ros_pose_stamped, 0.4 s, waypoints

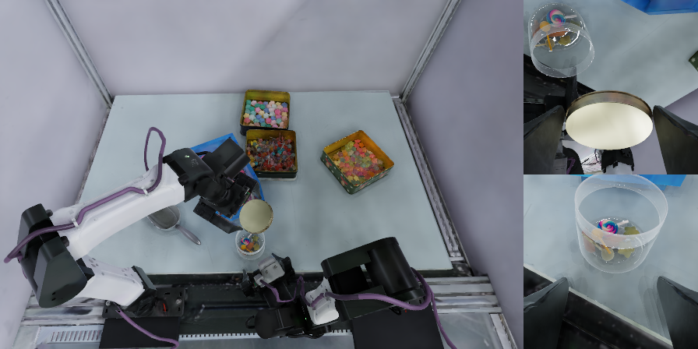R 89 10 27, 89 42 -19, 44 -89 10, 83. L 181 41 174, 21 -25 -95, 78 -53 31, 81. Camera -142 16 859, 53 -2 -85, -3 -100 1
right_pose: {position: {x: 0.0894, y: 0.0105, z: 0.0274}, orientation: {x: -0.742, y: -0.206, z: -0.629, w: 0.110}}
right_gripper: {position: 0.0835}
left_pose: {position: {x: 0.1815, y: 0.0413, z: 0.1742}, orientation: {x: 0.875, y: 0.455, z: 0.038, w: 0.160}}
left_gripper: {position: 0.0815}

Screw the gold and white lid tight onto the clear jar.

right_pose: {position: {x: 0.1019, y: 0.0211, z: 0.0369}, orientation: {x: -0.719, y: -0.143, z: -0.669, w: 0.123}}
right_gripper: {position: 0.0844}
left_pose: {position: {x: 0.1691, y: 0.0561, z: 0.1349}, orientation: {x: 0.854, y: 0.516, z: 0.045, w: 0.050}}
left_gripper: {position: 0.0403}
